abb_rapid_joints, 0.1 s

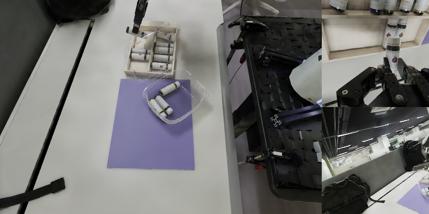R joints 108 -48 -135 -116 -2 155 -37, 583 -210 95, 31 39 -87, -7 92 39, 22. Camera 452 351 566, 3 -45 -89, -100 -7 0
MoveAbsJ [108.2,-48.4,-135.2,-116.4,-2.1,155.1,-37.3], vmax, fine, tool0;
g_MoveTo 22.2;

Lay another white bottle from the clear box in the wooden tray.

MoveAbsJ [108.9,-49.1,-135.9,-116.0,-3.2,155.2,-37.4], vmax, fine, tool0;
g_MoveTo 0.0;
